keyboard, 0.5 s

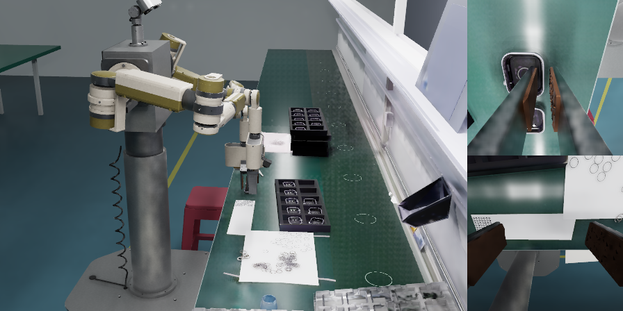R 68 719 1681, 0 100 0, -11 0 -99, 84. L 43 840 1958, 0 100 0, -99 0 10, 12. Camera 869, 0 34 94, 100 0 0

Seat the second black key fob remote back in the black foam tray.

R> x1 L> d1 f5 x1
